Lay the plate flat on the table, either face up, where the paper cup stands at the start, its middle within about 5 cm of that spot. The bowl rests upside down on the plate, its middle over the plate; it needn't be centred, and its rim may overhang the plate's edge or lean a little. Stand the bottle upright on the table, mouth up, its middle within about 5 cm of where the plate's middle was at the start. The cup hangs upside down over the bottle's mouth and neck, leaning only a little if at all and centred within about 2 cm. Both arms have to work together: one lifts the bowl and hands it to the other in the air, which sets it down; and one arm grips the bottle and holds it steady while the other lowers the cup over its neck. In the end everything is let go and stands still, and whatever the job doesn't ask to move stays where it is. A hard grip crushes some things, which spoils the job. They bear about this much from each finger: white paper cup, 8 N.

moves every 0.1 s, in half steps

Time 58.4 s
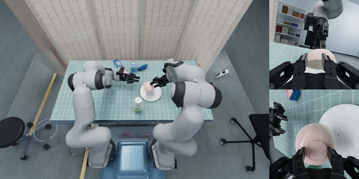C560 R537764412432573500573568495046e564641323 L506759426598495479479475406032e427672363

R496516501499500461490
R498514502500500459490
R498514502500502459490
R498514500499502461490
R500514502499500461490
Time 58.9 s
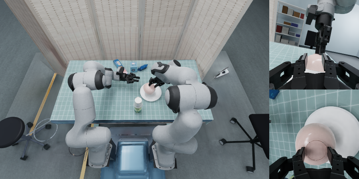C560 R536767413462592500592538495046e557638319 L506759426598495479479475406032e427672363

R499516504499500461490
R499514504500502459490
R500522502500502459490
R502530502500500459490
R501538504501500474490
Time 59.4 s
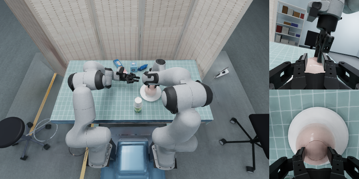C560 R535772413495600500600505496046e553639321 L506759426598495479479475406032e427672363

R501538506500502490490
R505530505
R504522503500500498490
R497518504
R498516502501500496490
